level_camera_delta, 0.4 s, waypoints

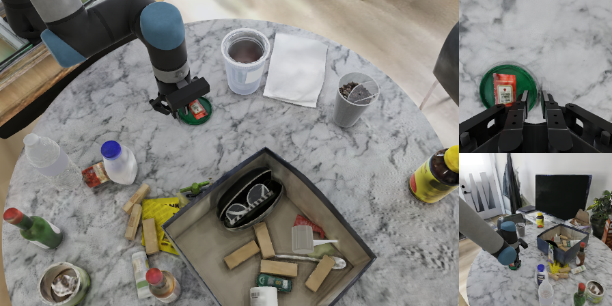R -122 782 516, -1 100 0, -83 0 -56, 17. Camera 819, 0 89 45, 100 0 0

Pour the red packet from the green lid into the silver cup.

R500509499500500500501
